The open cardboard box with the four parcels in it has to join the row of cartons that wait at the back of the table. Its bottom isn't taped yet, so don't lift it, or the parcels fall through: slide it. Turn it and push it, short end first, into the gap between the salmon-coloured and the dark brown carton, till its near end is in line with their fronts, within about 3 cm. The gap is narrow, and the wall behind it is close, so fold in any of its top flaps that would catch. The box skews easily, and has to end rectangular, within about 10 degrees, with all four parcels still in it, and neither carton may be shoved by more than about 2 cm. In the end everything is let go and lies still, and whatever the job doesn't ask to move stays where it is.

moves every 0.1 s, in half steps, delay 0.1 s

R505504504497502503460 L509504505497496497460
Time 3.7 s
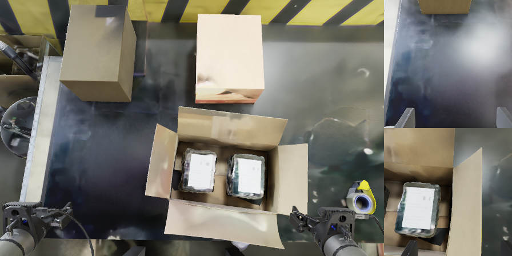C576 R591712239502588548600499498088 L394709241501588548600500499087

R508508509495504506460 L518508510494494495460
R517516520491508511460 L539518523488488490460
R522522527487510515460 L550522530483484486460
R531530535483512520460 L573532544477476480460
R534532540482514524460 L583536551473472476460
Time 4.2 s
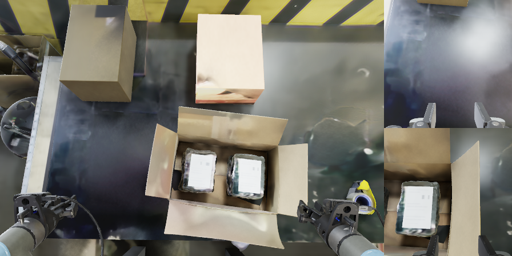C576 R594715243497591542600506492043 L402713245503591541599493508039

R537534543482516524461 L593542554470470474468
R537534543482516524476 L593542554470468474483
R536536541480516523491 L593542554470468474494
R536536541479516524500 L595542555470468474500
R536536541479516524500 L595542555471470472500
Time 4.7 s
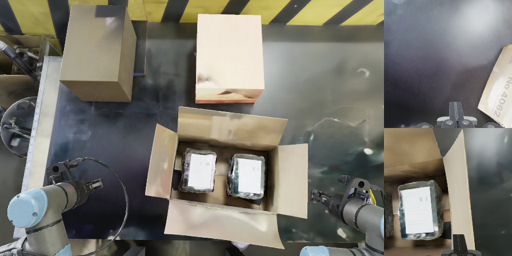C576 R603724253483595528594524477000 L425724259517597519590477538000

R537534540479516524500 L596542554473470474500
R537536540479516524500 L596542554471470472500
R536536541479516524500 L596542554470468474500
R533532539483514523500 L582536549473472476500
R529528533486512519500 L570530542479478482500
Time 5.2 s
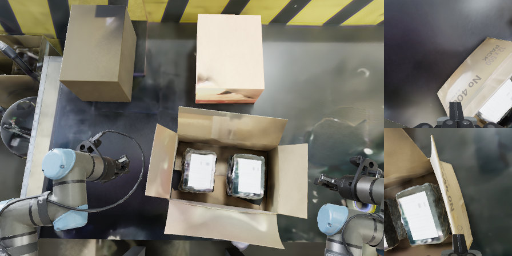C576 R611732261469594516586535462000 L444732270533594504574472561000

R522520524488510514500 L547520528485486487500
R516514519491508511500 L536514520489488491500
R508506509495504506500 L518506510494494495500
R505502504 L508502507
hold
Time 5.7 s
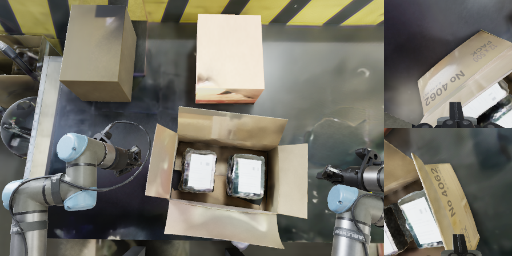C576 R615736265461591511579540454000 L453736275541591498565473571000

hold
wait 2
R500520503 L502522501
R502542504 L503542503
R502570507 L505572504
R502580507 L507582504
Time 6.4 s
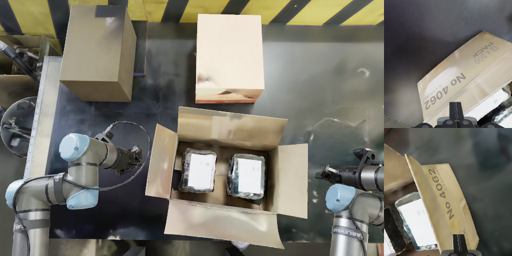C576 R615742266461591512579540454000 L453742276541591498565472571000

R485566508 L521568500
R469544508 L538542496500498500500
R448506508 L556502493497490503500
R439482506498502499500 L563480491496482505500
R424464508497504497500 L574462490492474506500
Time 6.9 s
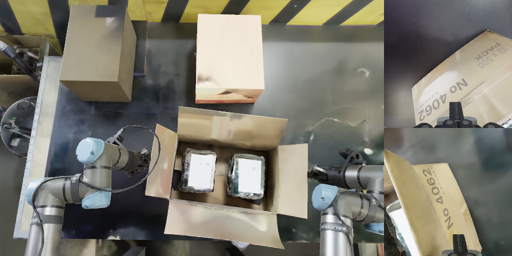C576 R608749268461591511579540454000 L462750275540592499561475575000

R417464508495504496500 L583460490492470506500
R410474509495504496500 L593472490491466508500
R407486510495506496500 L594486489491464508500
R406504511495506496500 L596504490491464508500
R407516510495506496500 L594516489492466506500
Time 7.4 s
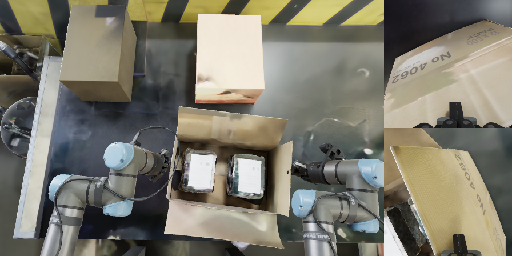C576 R588745270464593509578535449000 L482745272534594502540483590000

R413534509495504496500 L590536491492466506500
R418544509495506496500 L584546488492464506500
R428560510495506496500 L573564489491464508500
R435570508495506496500 L564572490491464508500
R451576505495504496500 L548578494492466506500
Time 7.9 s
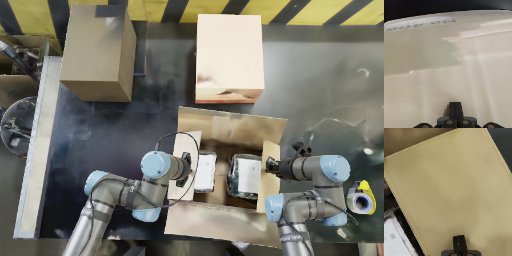C576 R571754272467594508577532445000 L499754271529596505517490598000

R462572504495504496500 L536576494492468506500
R477560502497504497500 L522562496493472505500
R486548501497504497500 L514550496493476505500
R493530499 L505530497497486503500
R494518500 L504520498
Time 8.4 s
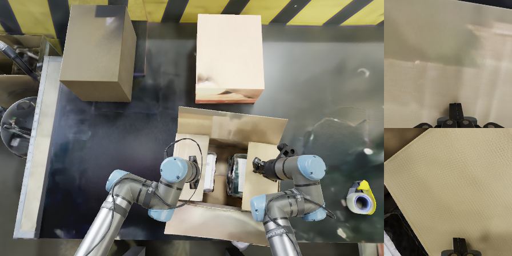C576 R564767273469595506576528441000 L506768270524597505495496600000

R499494502 L501496496501498498500
R500478506 L501480493501494498500
R504446514500498497500 L499446483503486497500
R504426522 L497424476504478498500
R512410550498496496500 L492410442508466497500
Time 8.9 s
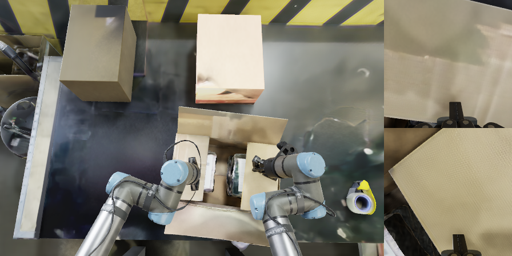C576 R564761275470595505577527442000 L506762267524597509486495599000

R520410575497496495500 L487416414510458495500
R529410601495494493500 L483422382511450494500
R532410610495494493500 L481422375512448492500
R535412615495494493500 L482424368514446493500
R534412617495494493500 L479424368514446493500
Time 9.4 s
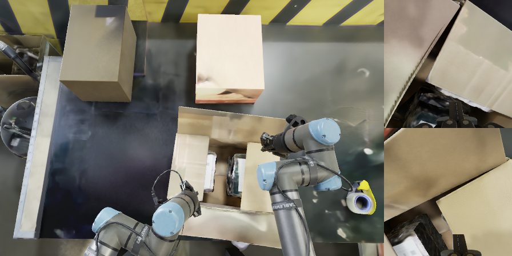C576 R569742294474597501580522444000 L503745246522595524454489588000

R531438617497494495500 L480446370511450494500
R529460620497494495500 L479466371511454494500
R522500612498496496500 L483500382508462494500
R518518605498498496500 L485516392507468495500
R513528580 L488526416505478497500
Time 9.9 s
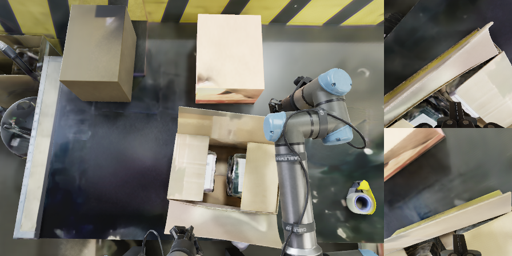C576 R576732321478598498583517447000 L499736218515591539425485564000

R510520564497498497500 L491520434504484498500
R507512532 L495510466503492500500
R503508515 L499504486
hold
hold
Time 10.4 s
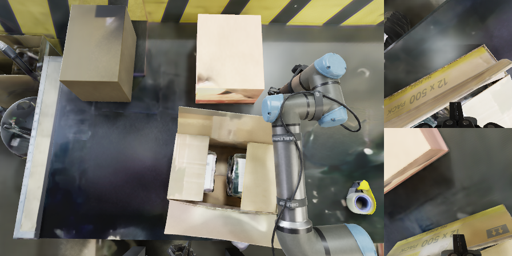C576 R577736331479598496584516447000 L497740207512590542419485557000

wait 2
R500518500 L500520497
R500536500 L500542494
R499562502 L498574490
R499572502 L498588487
R497568492 L499582502500498500500
